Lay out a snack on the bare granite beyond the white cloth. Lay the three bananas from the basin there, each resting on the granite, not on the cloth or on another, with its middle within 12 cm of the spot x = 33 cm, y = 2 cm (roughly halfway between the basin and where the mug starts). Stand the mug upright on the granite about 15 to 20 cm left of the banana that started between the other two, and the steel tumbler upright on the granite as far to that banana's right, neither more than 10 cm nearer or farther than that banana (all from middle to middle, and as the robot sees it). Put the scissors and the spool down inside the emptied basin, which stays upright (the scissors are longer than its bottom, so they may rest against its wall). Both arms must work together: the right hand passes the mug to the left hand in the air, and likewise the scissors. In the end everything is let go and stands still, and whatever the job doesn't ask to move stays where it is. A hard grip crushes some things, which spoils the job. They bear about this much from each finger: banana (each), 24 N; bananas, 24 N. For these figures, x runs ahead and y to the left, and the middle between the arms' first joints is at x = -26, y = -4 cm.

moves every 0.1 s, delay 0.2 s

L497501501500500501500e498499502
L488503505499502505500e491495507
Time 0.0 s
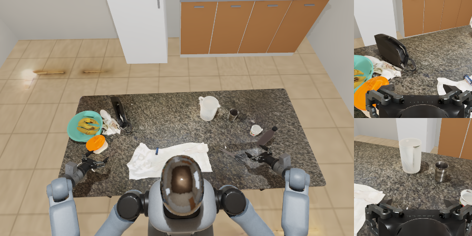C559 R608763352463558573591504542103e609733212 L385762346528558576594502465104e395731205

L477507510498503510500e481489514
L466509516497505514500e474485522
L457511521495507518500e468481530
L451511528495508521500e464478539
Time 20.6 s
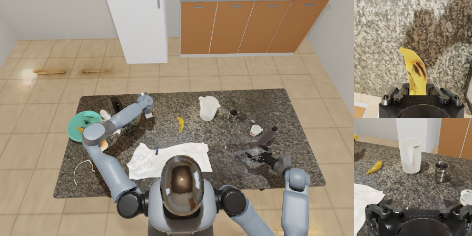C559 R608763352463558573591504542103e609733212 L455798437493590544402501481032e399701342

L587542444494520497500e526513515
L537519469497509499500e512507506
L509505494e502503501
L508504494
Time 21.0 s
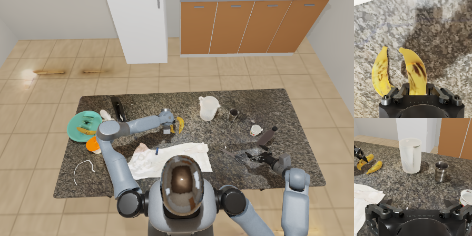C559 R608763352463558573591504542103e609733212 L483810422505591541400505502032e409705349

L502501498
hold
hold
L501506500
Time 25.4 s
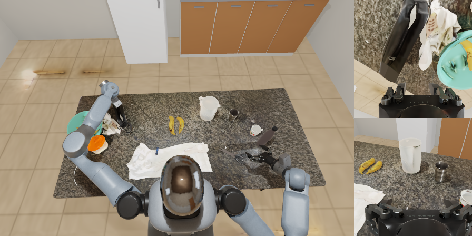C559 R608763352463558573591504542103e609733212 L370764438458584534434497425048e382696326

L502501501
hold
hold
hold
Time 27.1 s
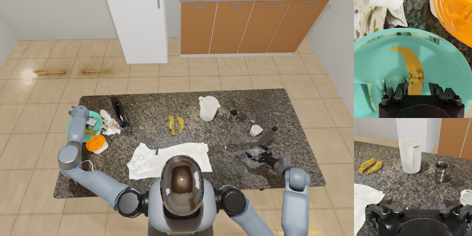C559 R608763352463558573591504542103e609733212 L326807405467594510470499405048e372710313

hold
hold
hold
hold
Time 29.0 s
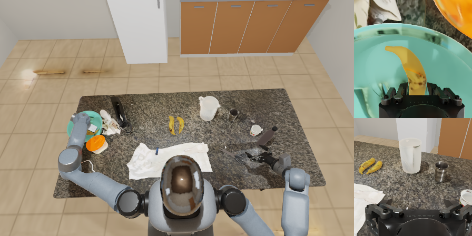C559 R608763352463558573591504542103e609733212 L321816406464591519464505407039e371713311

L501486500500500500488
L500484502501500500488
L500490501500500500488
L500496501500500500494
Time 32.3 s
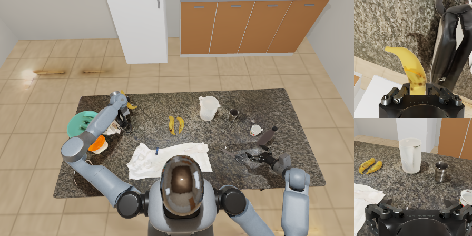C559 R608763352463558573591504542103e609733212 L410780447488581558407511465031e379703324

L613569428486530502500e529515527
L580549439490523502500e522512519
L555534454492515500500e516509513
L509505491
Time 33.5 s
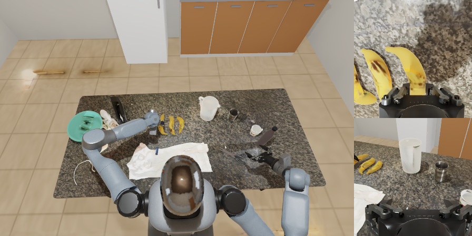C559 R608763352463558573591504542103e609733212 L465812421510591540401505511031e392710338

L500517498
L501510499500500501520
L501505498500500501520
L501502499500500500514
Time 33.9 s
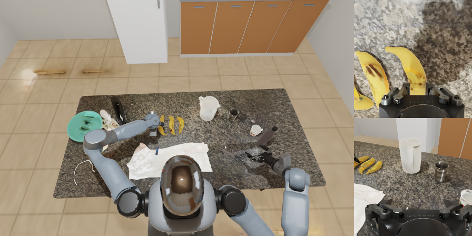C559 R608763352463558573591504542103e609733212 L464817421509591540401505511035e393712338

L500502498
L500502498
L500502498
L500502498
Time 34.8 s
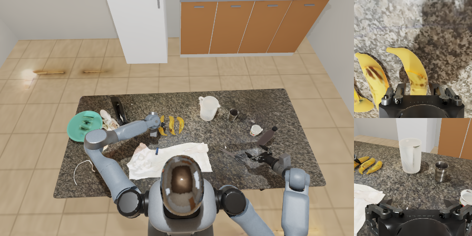C559 R608763352463558573591504542103e609733212 L465817420509591540401505511049e393712338

L502483502
L501484501
L500484501e500487499
L500489501e501489500
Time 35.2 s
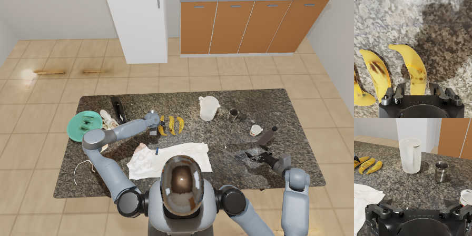C559 R608763352463558573591504542103e609733212 L465812420509591540401505511049e392710338

L501496501
hold
hold
hold
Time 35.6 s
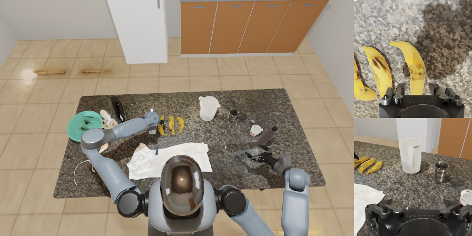C559 R608763352463558573591504542103e609733212 L464809421509591540401505511049e392707338

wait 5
R500500503e503499502
R500498513501500501500e510497507
R499497526503500502500e520494516
R498497538504500502500e528491524
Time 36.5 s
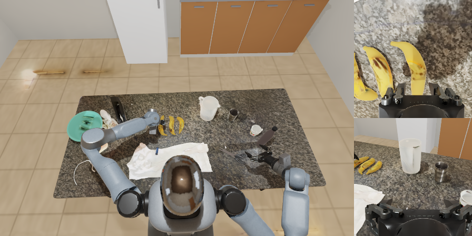C559 R607762355463557573591504542103e612732214 L465809421509591540401505511049e392707338

R497499548503500503500e535488533
R496502555502501504500e539484542
R496505560501503504500e539482548
R495511563499505504500e537479555
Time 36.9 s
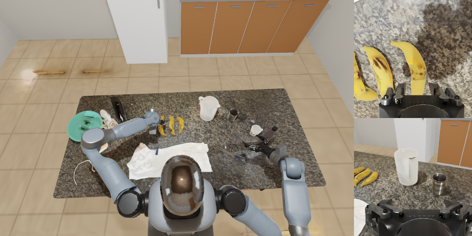C559 R606761371462552576591505542103e622729225 L465809421509591540401505511049e392707338

R494518564497506503500e534477562
R495525561495508502500e529476566
R496530557493509500500e522475568
R498535551491510498500e515475569
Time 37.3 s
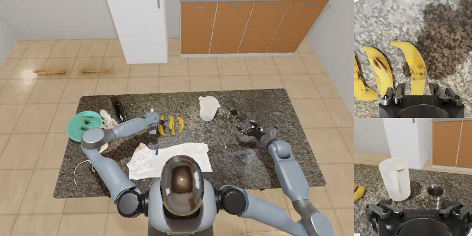C559 R602766398466551579593511534103e635720249 L465809421509591540401505511049e392707338

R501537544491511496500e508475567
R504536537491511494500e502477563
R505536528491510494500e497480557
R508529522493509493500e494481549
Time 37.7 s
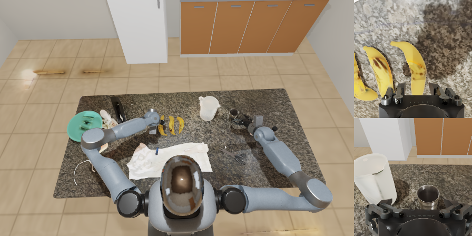C559 R601779419480561576598510517103e640709277 L465809421509591540401505511049e392707338

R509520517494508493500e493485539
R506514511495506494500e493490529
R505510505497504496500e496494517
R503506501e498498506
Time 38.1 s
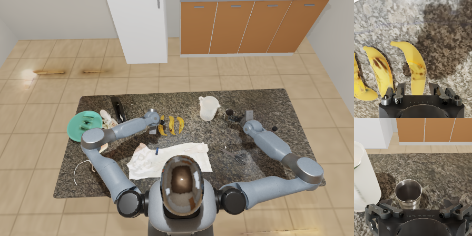C559 R603790428496570572600502504103e638703296 L465809421509591540401505511049e392707338

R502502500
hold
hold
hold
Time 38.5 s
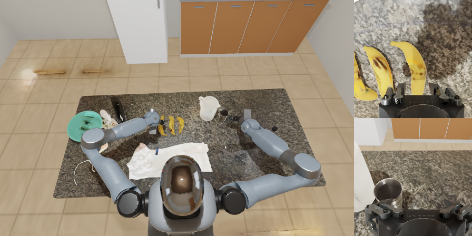C559 R604792428499571570600500501103e636702299 L465809421509591540401505511049e392707338

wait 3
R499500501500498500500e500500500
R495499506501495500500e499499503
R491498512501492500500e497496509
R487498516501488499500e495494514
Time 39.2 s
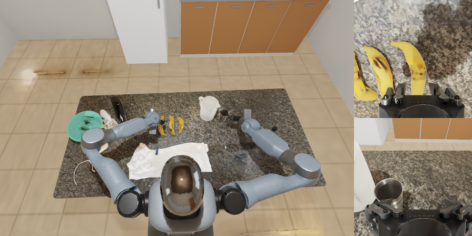C559 R603792429498571570600500503103e636701300 L465809421509591540401505511049e392707338

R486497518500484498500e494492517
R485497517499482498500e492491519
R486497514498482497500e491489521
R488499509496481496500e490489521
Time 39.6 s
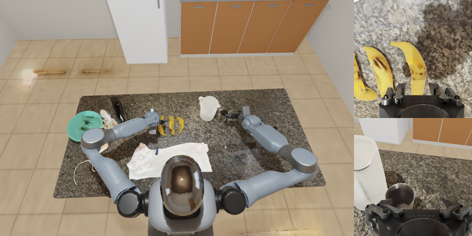C559 R596791435484571569597499524103e634699306 L465809421509591540401505511049e392707338

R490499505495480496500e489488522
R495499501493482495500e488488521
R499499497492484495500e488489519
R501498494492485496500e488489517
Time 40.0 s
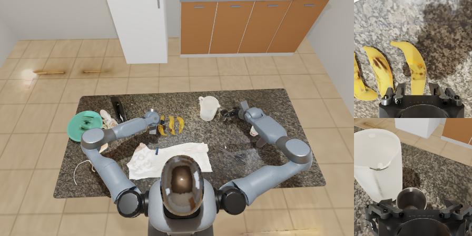C559 R589792437469577556586497551103e629694314 L465809421509591540401505511049e392707338

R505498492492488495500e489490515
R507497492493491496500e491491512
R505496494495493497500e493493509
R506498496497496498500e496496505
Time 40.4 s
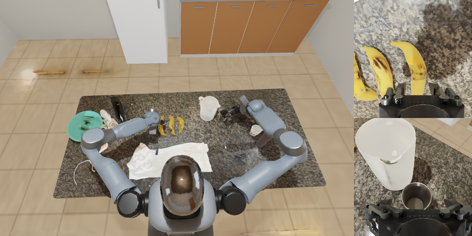C559 R588792434464584540573499568103e624690321 L465809421509591540401505511049e392707338

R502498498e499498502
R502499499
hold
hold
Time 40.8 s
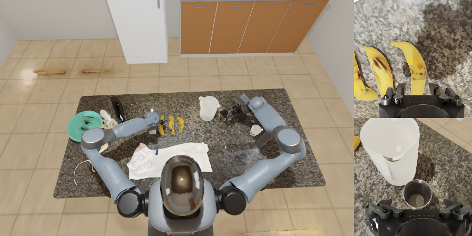C559 R589791432464586535570500571103e623689323 L465809421509591540401505511049e392707338

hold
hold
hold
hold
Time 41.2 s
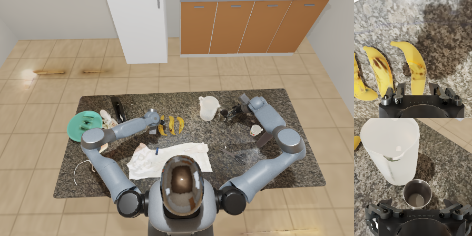C559 R589791432464587535570500572103e622689323 L465809421509591540401505511049e392707338

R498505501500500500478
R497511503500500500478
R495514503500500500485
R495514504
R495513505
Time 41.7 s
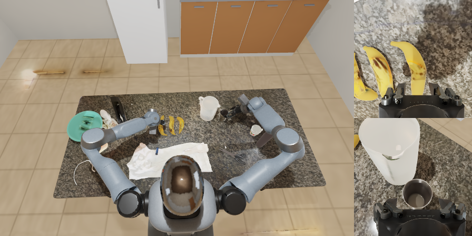C559 R589793433464587535570500572084e622690325 L465809421509591540401505511049e392707338

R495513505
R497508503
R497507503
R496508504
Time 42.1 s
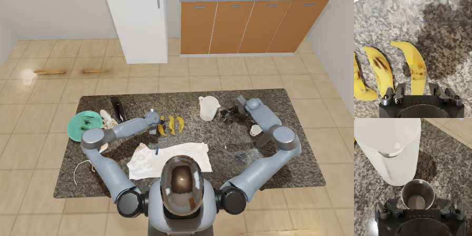C559 R587798434464587535569500572082e620692328 L465809421509591540401505511049e392707338

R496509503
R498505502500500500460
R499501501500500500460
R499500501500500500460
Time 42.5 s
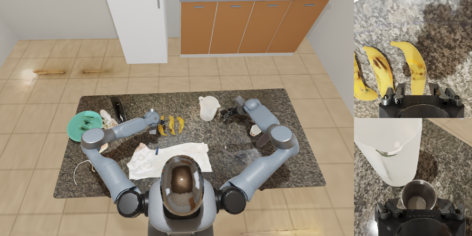C559 R586801435464587535569500572077e619693329 L465809421509591540401505511049e392707338

R499500500500500500460
R499494500500501500460
R499489500500501500460
R499484501
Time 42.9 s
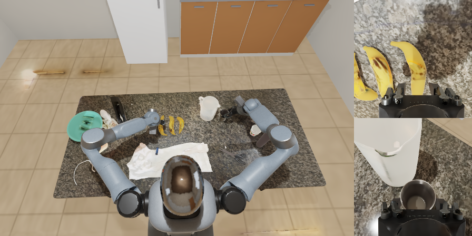C559 R586801435465587535570500572066e619693329 L465809421509591540401505511049e392707338

R500484501
R500485500
R500485500
R499491500e497492500
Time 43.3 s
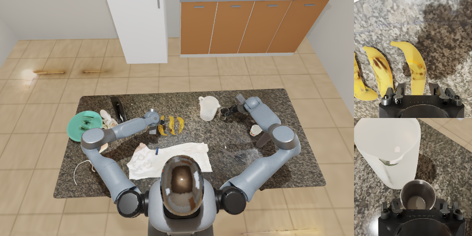C559 R586795436465587535570500571066e619690328 L465809421509591540401505511049e392707338

R499497500e497495502
hold
hold
hold
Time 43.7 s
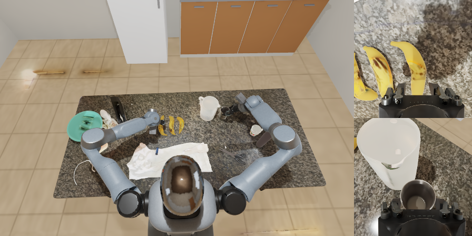C559 R586792435465587535570500571066e619688327 L465809421509591540401505511049e392707338

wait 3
R500500487499497500490e504497494
R498504456496490498490e512491477
R493508431495486498490e519490464
R487507439496488500490e516493468
R489503470497494501490e507497486
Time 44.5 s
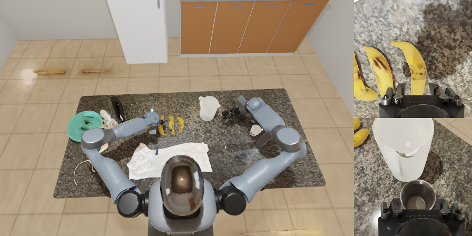C559 R586794421464589528561500579066e623686322 L465809421509591540401505511049e392707338

R495499493
hold
hold
hold
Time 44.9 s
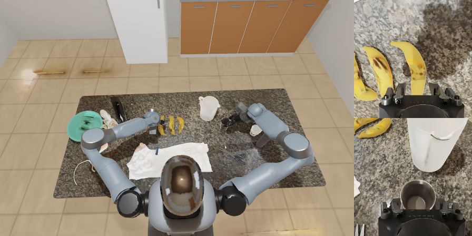C559 R584794413462589524557503582066e625685317 L465809421509591540401505511049e392707338

R467499503501493500490e493498512
R390499502504479501490e475494537
R326502484504468503490e459494556
R382504476500478503490e473498536
R432506474499487503490e484502520
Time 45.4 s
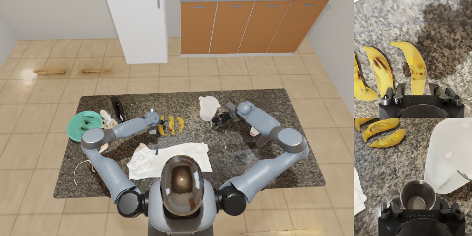C559 R545793412455588518535498594066e619683325 L465809421509591540401505511049e392707338

R473505490500496501490e493502509
R482502491499497501490
hold
R501502501
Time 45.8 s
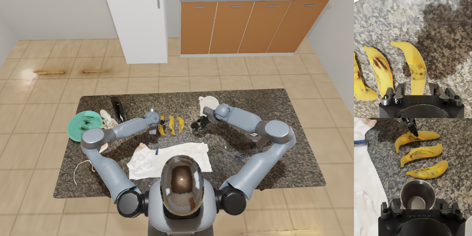C559 R528794405451587512524500597066e612683334 L465809421509591540401505511049e392707338

R501502500
R501502500
hold
R501506500
R500512500
R500515499
R499514499
R500509500
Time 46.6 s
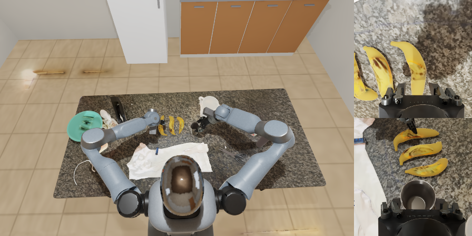C559 R528798405452587512525500597066e611684334 L465809421509591540401505511049e392707338

R500503500501499500524
R500500501501499500524
R500500500500500500520
R500500500500500499506
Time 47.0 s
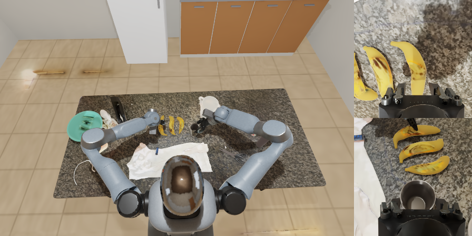C559 R528800405451587512525500597076e611686335 L465809421509591540401505511049e392707338

R501494499
R502488499
R504485499
R504486499
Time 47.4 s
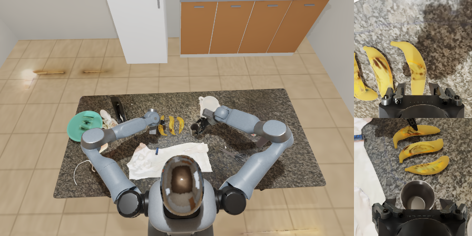C559 R528798405452587512525500597089e611685335 L465809421509591540401505511049e392707338

R504486498
R504486498
R504486498
R504486498
